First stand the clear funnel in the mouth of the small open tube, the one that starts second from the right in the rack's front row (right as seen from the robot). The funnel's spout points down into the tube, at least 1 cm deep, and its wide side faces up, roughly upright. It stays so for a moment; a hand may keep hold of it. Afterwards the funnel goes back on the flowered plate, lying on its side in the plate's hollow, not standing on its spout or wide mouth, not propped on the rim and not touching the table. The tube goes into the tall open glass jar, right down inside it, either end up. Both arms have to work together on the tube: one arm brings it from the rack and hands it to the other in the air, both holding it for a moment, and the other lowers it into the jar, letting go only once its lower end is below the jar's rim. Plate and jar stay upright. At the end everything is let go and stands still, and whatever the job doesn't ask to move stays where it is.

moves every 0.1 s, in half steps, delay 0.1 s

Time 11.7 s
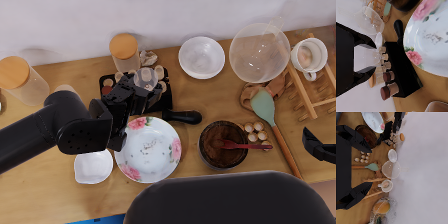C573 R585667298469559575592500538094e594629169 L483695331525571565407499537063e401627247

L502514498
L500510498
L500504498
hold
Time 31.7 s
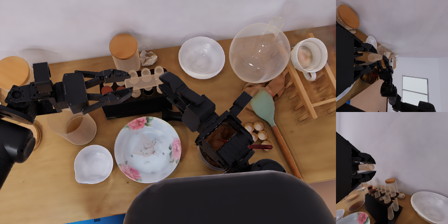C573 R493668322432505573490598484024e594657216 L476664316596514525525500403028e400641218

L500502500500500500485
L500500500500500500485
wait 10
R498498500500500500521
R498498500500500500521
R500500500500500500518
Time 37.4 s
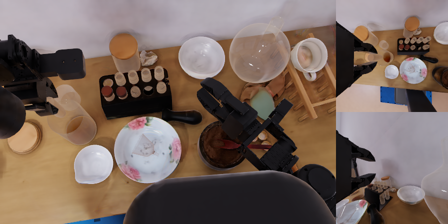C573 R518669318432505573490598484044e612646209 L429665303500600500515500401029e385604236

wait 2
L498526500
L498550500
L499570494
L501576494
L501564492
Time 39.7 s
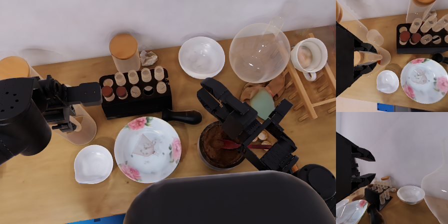C573 R518669318432505573490598484044e612646209 L429703303500600500515500401029e389617235

L502514498
L500512498
L502508496
L500504498
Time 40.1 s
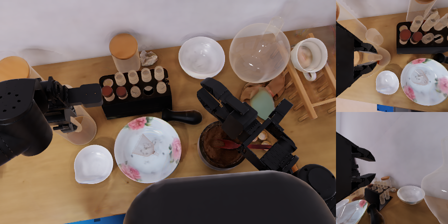C573 R518669318432505573490598484044e612646209 L429705303500600500515500401029e390618235

hold
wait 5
L502500500500502500514
L500500500500502500505
hold
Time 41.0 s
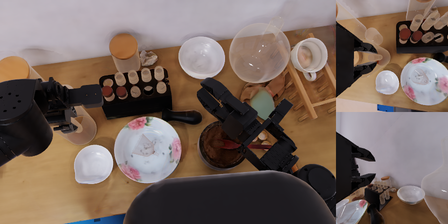C573 R518669318432505573490598484044e612646209 L429705303500600500514500401032e390618235

hold
hold
hold
L500482500
L500466500
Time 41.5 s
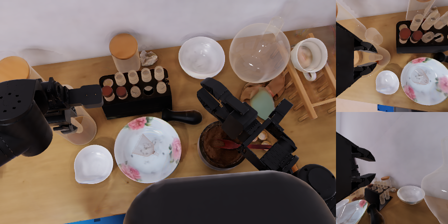C573 R518669318432505573490598484044e612646209 L429705303500600500514500401033e389618235

L502446502
L501434504
L501412506
L501400506
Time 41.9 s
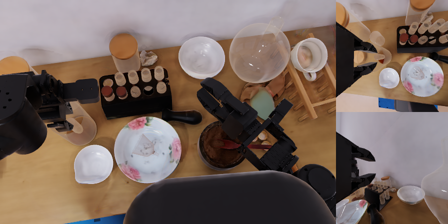C573 R518669318432505573490598484044e612646209 L429694302500600499514499401033e388614235

L501406508
L501420506
L501456504
L501484506
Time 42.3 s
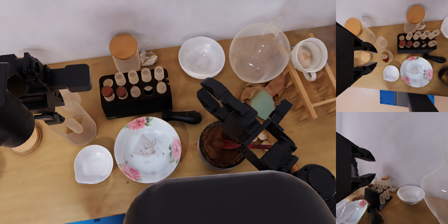C573 R518669318432505573490598484044e612646209 L429678302500600499514499401033e386608235

hold
hold
hold
hold
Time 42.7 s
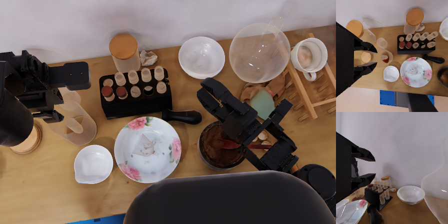C573 R518669318432505573490598484044e612646209 L429677303500600500514500401033e386607235

hold
hold
hold
hold
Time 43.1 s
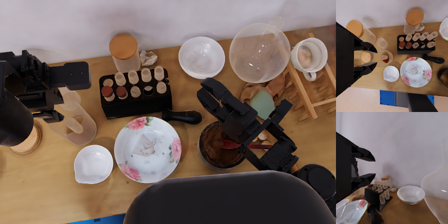C573 R518669318432505573490598484044e612646209 L429677303500600500514500401033e386607235

hold
hold
hold
hold
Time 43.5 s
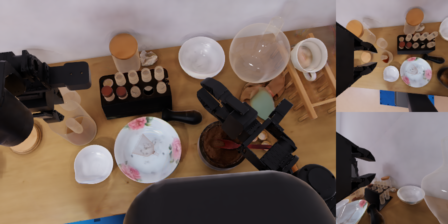C573 R518669318432505573490598484044e612646209 L429677303500600500514500401033e386607235

done
